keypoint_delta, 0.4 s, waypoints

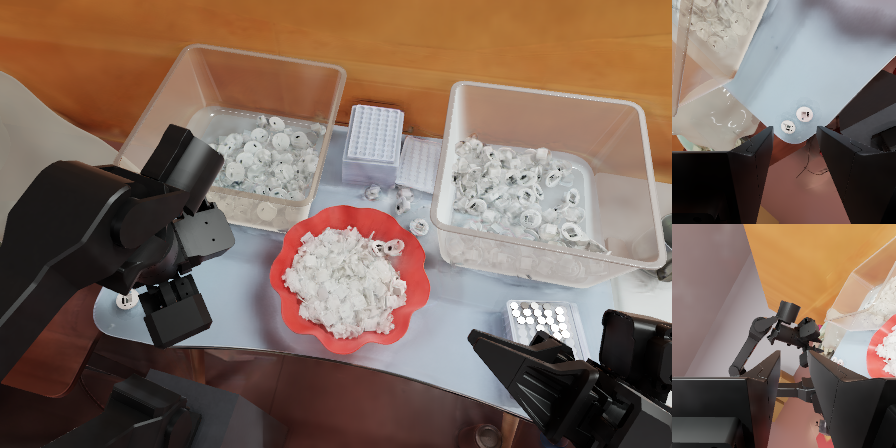R 118 343 80, -86 -12 50, 15 87 47, 24. L -224 484 210, -29 92 25, 42 36 -84, 40. Camera 636, 0 87 49, 100 1 0

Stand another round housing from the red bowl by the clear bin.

R451483554507583532534593507 L500500500502502497498499504
